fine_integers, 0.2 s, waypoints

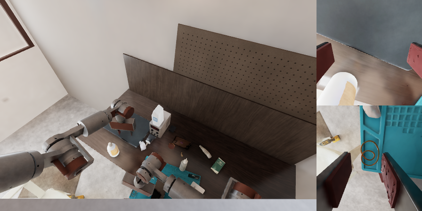R 246 113 65, 5 22 -98, -34 -92 -22, 31. L 575 209 84, 1 0 -100, -12 -99 0, 78. Base. Camera 62 -1 981, 64 -1 -76, 0 -100 1
24551,11348,6549,-28750,5071,-127,3109,57452,20899,8437,31334,-1835,202,7807,0,0,0

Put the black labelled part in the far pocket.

24928,10441,6765,-28569,6207,61,3130,57444,20906,8436,31338,-1825,193,7762,0,0,0
